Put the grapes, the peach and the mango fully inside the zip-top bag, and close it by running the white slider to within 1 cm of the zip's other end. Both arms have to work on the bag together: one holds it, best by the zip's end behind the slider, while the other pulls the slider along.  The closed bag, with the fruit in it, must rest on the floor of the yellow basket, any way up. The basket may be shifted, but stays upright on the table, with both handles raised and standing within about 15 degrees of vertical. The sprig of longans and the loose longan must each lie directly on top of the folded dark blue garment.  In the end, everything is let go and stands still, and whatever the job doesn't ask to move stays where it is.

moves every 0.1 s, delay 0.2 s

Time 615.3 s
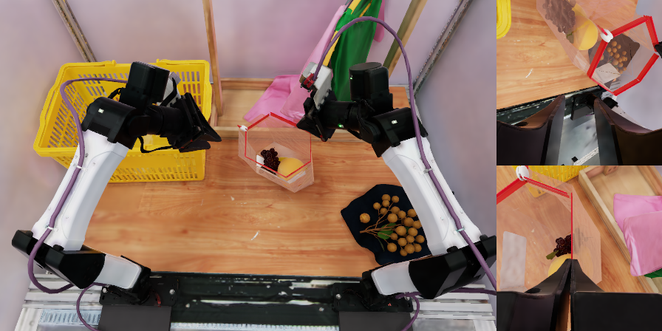C559 R527661376427549547551494586001 L479659364555571543573434517032

L501498516471484491500
L509509513471485491500
L513513511473486491500
L514514509477488492500
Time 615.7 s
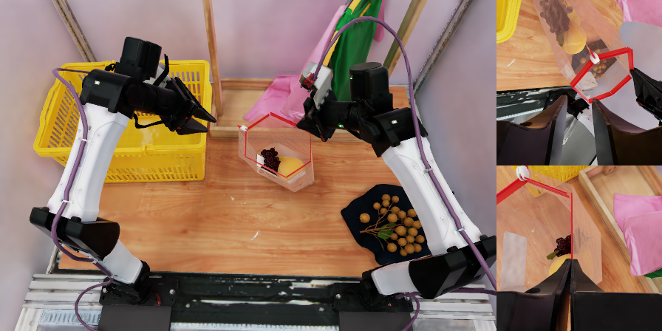C559 R527661376427549547551494586001 L478656373554576536561435545029

L513511507482490493500
L513509506485492494500
L512508506487493495500
L512509506488494496500
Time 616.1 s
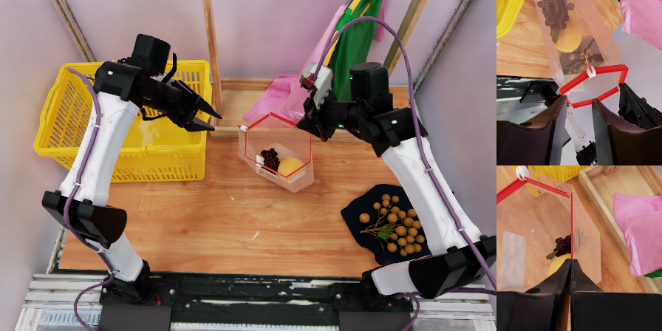C559 R527661376427549547551494586001 L480660375555578531552439560029

L512510506489496496500
L513510506490497496500
L513509505490497496500
L512509504491498497500
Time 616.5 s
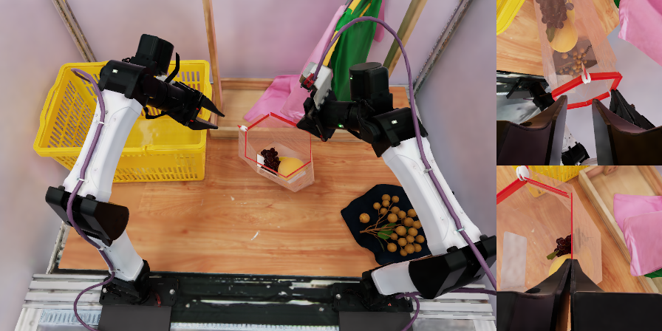C559 R527661376427549547551494586001 L481661377555578529546442567029

L511509502492499498500
L509507500494500498500
L508506499495501499500
L507506499495501499500
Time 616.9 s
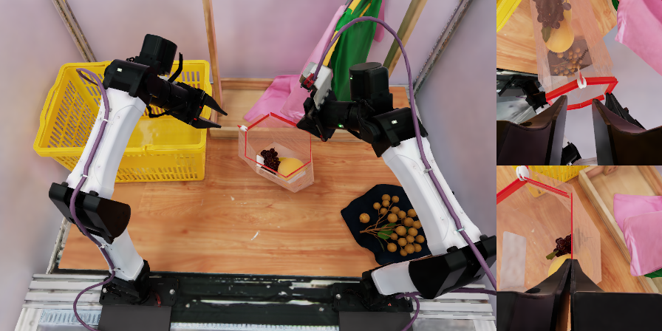C559 R527661376427549547551494586001 L483662379556578528543444571029

L506507498494501499500
L505506498495501499500
L503504498496501500500
L501501497
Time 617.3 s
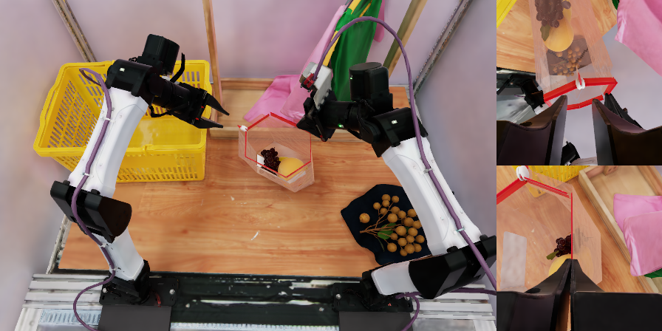C559 R527661376427549547551494586001 L484663379557578526542445572029

L500499497
L500496498
L499496499
L500497500
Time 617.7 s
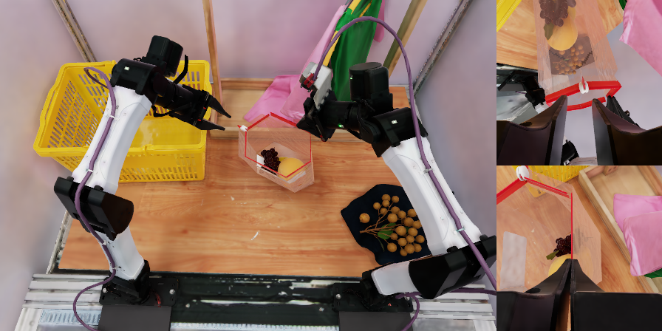C559 R527661376427549547551494586001 L485664379557579523543448574029

hold
hold
hold
hold
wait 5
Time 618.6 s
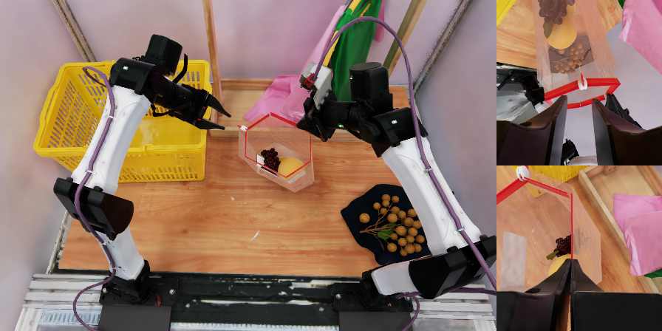C559 R527661376427549547551494586001 L485663378557579524543447573029

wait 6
L504506502
L507511504
L507512504
L507516505
L505517505
L505517505
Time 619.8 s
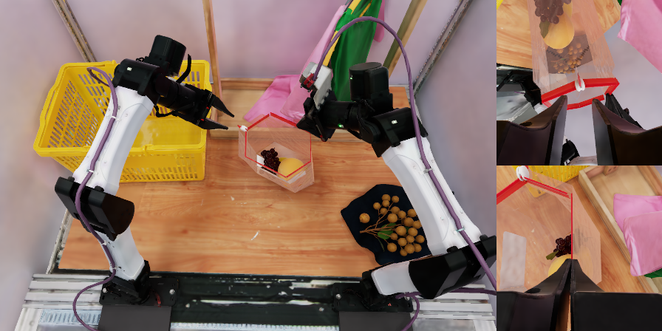C559 R527661376427549547551494586001 L487664379558578524543446572029

L504516504
L503516504
L503515504
L503516504
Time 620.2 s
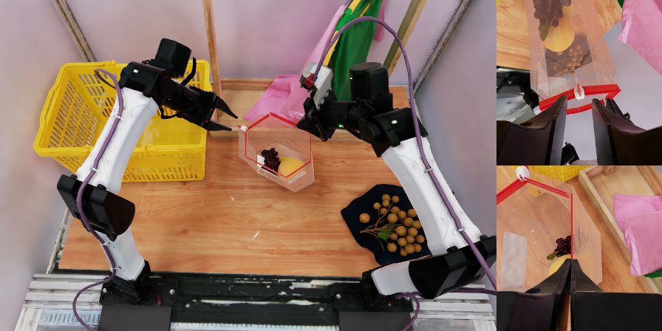C559 R527661376427549547551494586001 L489666380558578524543446572029

L503515503
L501514502
L500512502
L498510501
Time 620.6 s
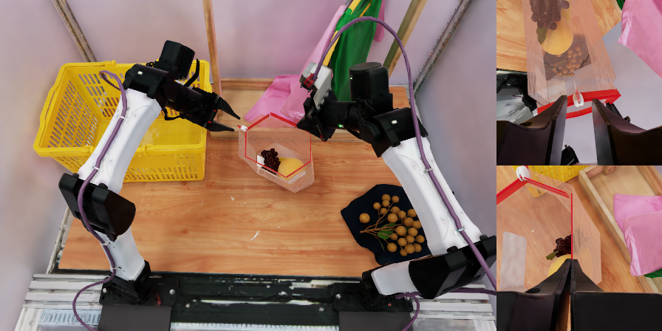C559 R527661376427549547551494586001 L490668381558578524543446572029

L498510501
L498510500
L498510500
L498508500
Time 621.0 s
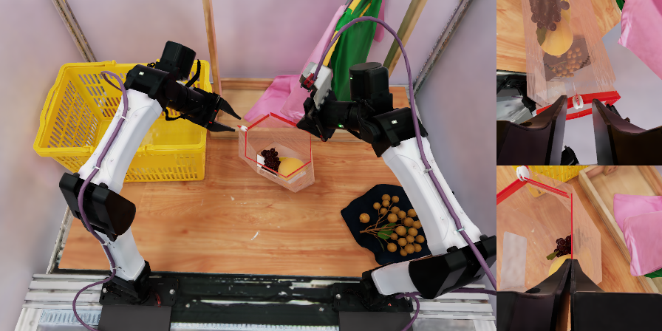C559 R527661376427549547551494586001 L491669381558578524543446572029

L499503500
hold
hold
hold
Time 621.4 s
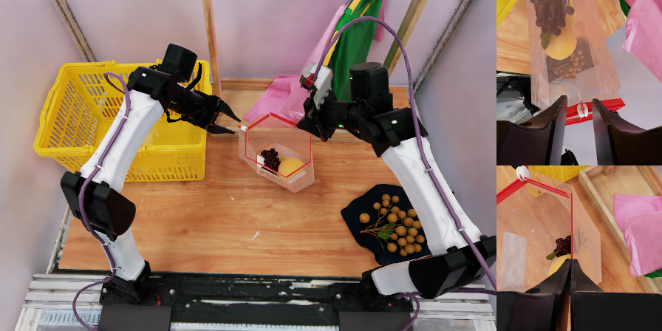C559 R527661376427549547551494586001 L490671381557579524543447573028

L499499498
L499499498
L499498498
L500497499
L500496499
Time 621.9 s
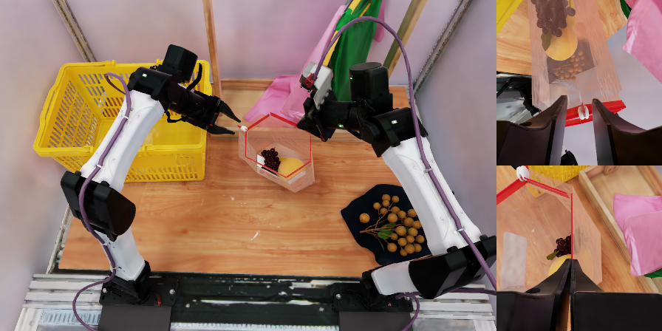C559 R527661376427549547551494586001 L490672381556579523543448574028

L500496499
L500496499
L500497499
L500498500
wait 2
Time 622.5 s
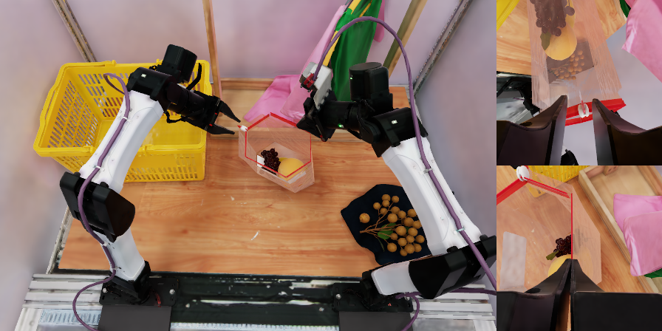C559 R527661376427549547551494586001 L490671381556579524543447573028

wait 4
L501500501
L502501502
L502501502500500500472
L502501502500500500472
L502501502500500500483
L502501501
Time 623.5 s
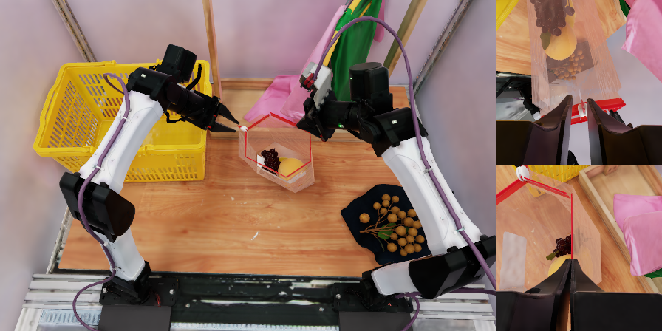C559 R527661376426549547551494586001 L490671381556579524543447573010

L502501501
L502501501
L502501501
L502501501
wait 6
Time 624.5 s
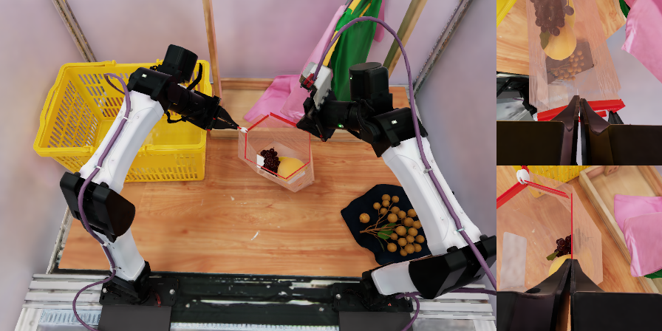C559 R527661376426549547551494586001 L490671381556579524543447573003

hold
hold
R500500500500499500526
R500500500500499500526
R500500500500499500522
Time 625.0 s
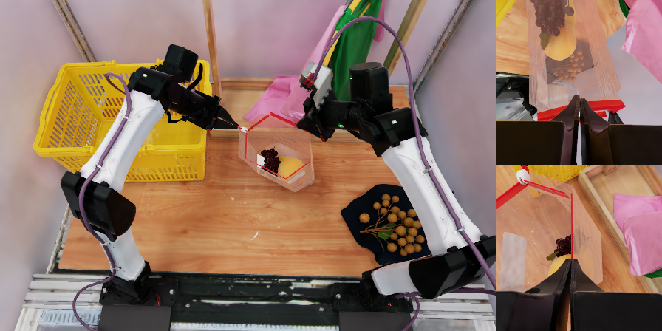C559 R527661376427549547551494586004 L491672381556579524543447573003

hold
hold
hold
hold
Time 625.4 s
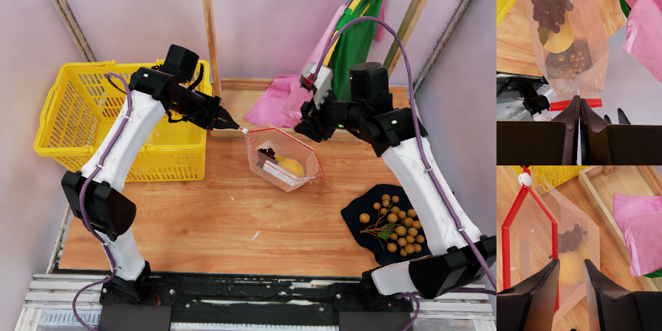C559 R527661376427549547551494586026 L491672381556579523543448573002

R498491496
R496482492501499499500
R485480489505500495500
R476488488506502490500
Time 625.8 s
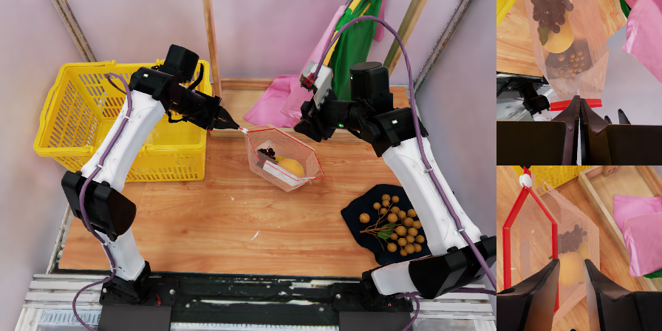C559 R527659376426548548551493586026 L491672381556579523543448573002

R465503489507504484505
R465509494509507480505
R479512503508510483500
R485518507509511482500
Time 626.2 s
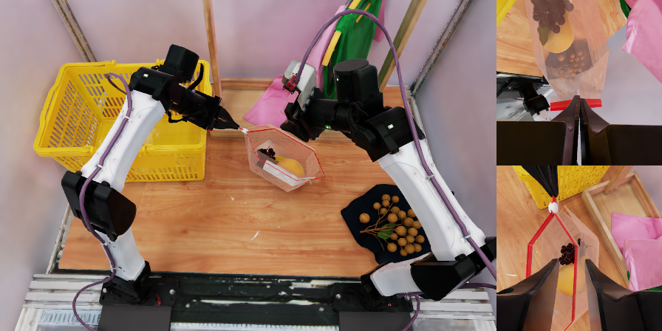C559 R516652370426546548545481587029 L491672381556579523543448573002

R490520509510512483500
R487519509511511483500
R490516508508508487500
R493515511508508489500
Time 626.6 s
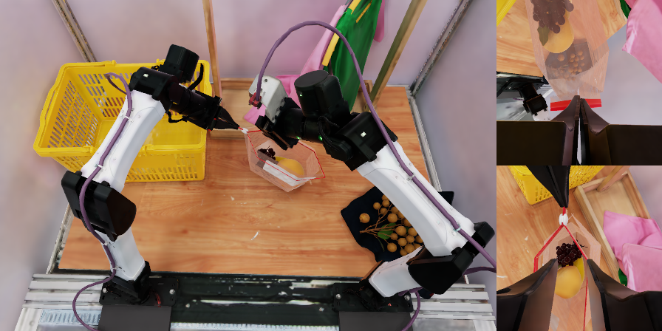C559 R506655367435552555543466584030 L491672381556579523543448573002

R497512512508508491500
R494511510508507492500
R492514507507506492500
R493517507505506492500
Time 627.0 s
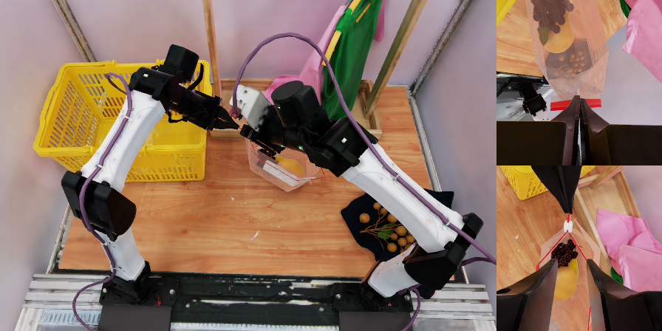C559 R503656368440553560543457580030 L491672381556579523543448573002

R495518508505506492500
R496516508504506492500
R495516507504505492500
R497515506504505493500
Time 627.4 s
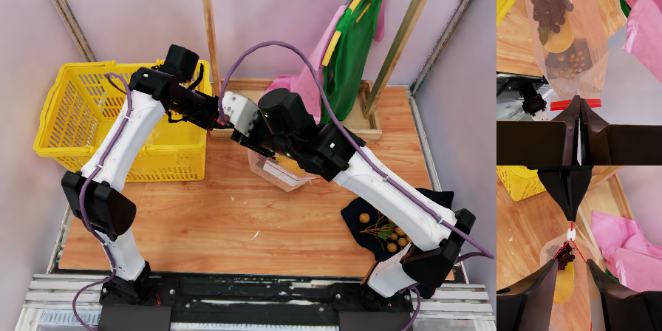C559 R500658368443553563542452577030 L491672381556579523543448573002

R499512506503504495500
R501509506503504496500
R503509505502504496500
R503510505501504496500
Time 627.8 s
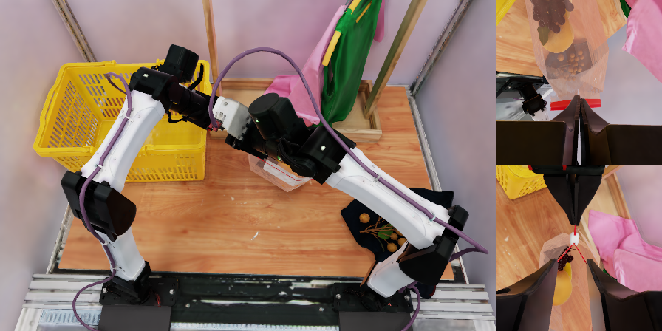C559 R499659368445553565541449576030 L491672381556579523543448573002

R502510504501504496500
R502510503500503497500
R501508502500502498500
R500505502
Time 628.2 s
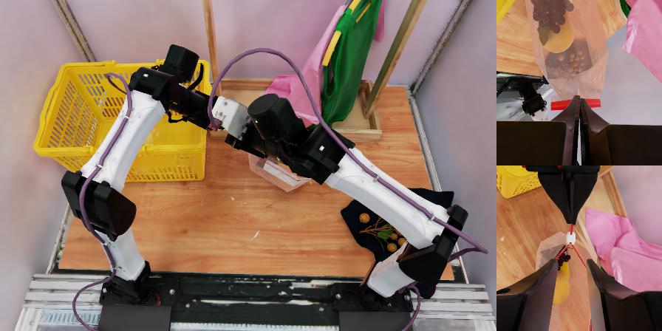C559 R499661369448553567542447574030 L491672381556579523543448573002

hold
hold
hold
hold
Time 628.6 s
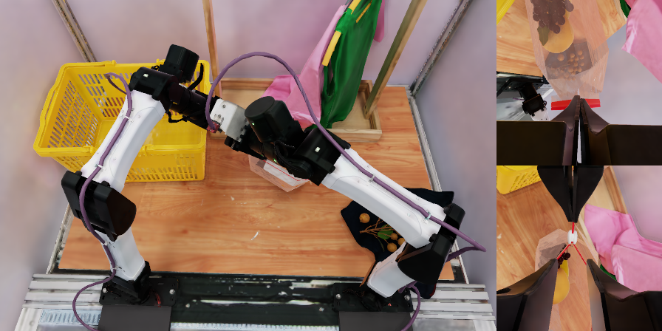C559 R499662370450554568542447574030 L491672381556579523543448573002

hold
R497504504
R493507508
R491510510
R491511510
R494507507
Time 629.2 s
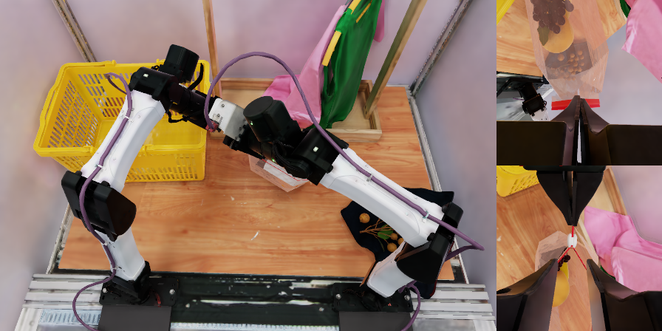C559 R498663371449553568542447574030 L491672381556579523543448573002

R496503506
R497503506
R496504507
R496506508
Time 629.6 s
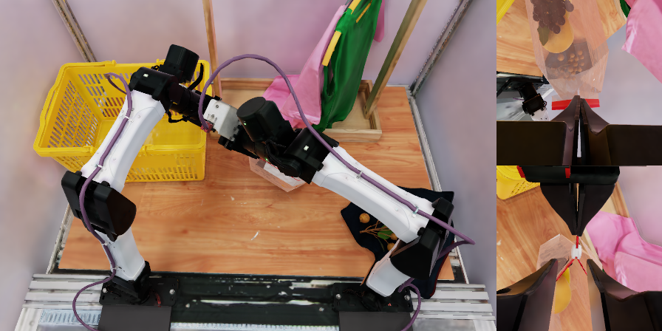C559 R496665372450554568542447574030 L491672381556579523543448573002

R496507509
R498504507
R500502505
R501500503
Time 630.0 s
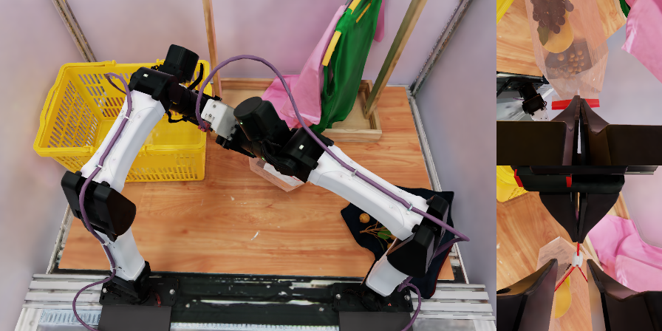C559 R494667374450554568542446573030 L491672381556579524543447573002

R501499503
R502499503
R502499502
R501500502
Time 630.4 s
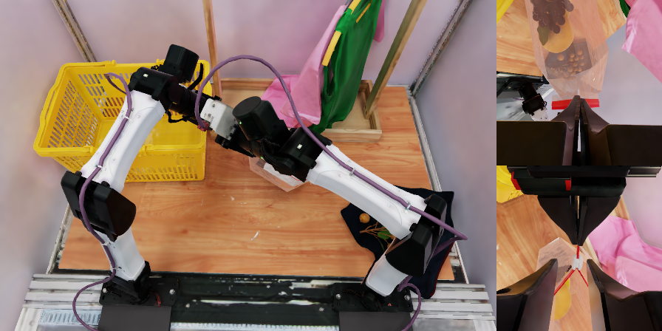C559 R494667374450554568542446573030 L491672381556579524543447573002

hold
hold
hold
hold
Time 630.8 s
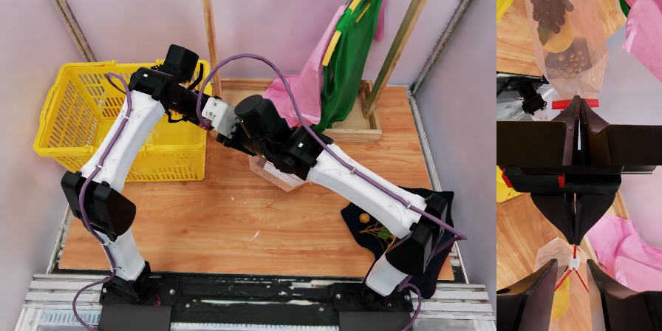C559 R494667375450554568542447574030 L491672381556579524543447573002

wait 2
R501498501
R502498502
R502498502500500500469
R501498501500500500469
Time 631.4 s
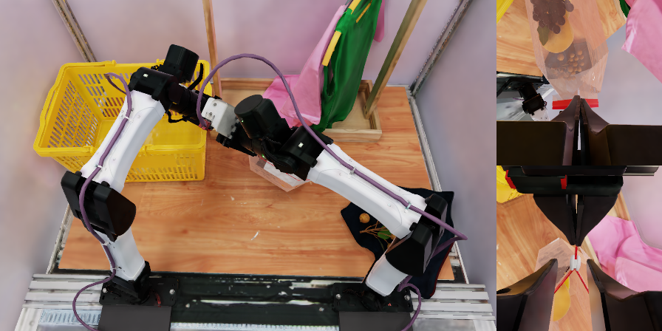C559 R494667375449554567542447574030 L491672381556579524543447573002

R500498500500500500480
R500498499500500500491
R500498499500500500491
R499498499500500500491
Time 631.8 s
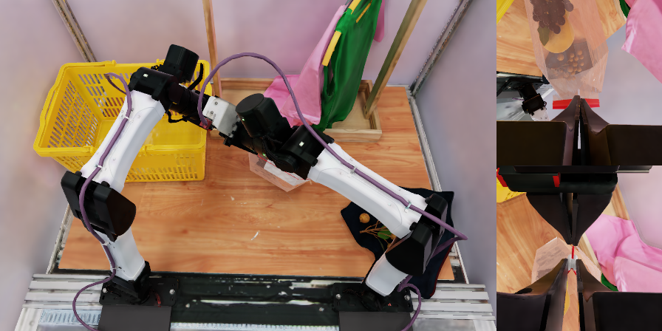C559 R495667376449554568542447574009 L491672381556579524543448573002

R506498495
R513498491
R522499486
R531499480
R540498475
R544498473 L499501501
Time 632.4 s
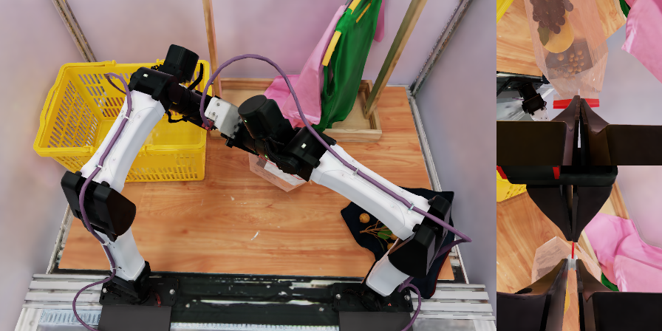C559 R497667374449553568542447573009 L491671381557579523543447573002

R547498472 L496502504
R548497471 L495503505501498502499
R549497471 L495505505501498503499
R549496471 L495506506501498503499
